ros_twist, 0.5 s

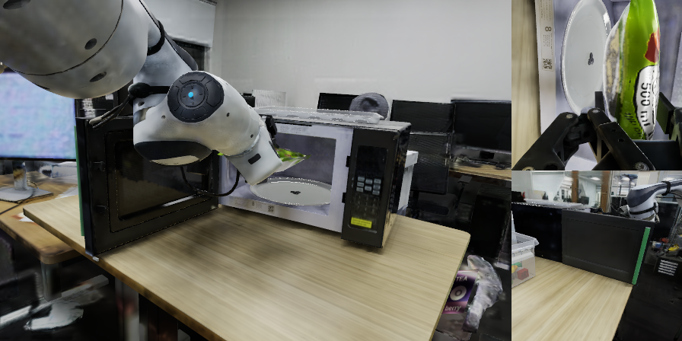R 705 -202 171, 89 24 -38, 37 9 92, 51. Camera 105 -600 311, 79 57 -23, 60 -80 5

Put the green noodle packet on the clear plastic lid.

twist: {linear: {x: -0.094, y: -0.011, z: 0.156}, angular: {x: 0.01, y: 0.00, z: -0.01}}
gripper: {position: 0.051}
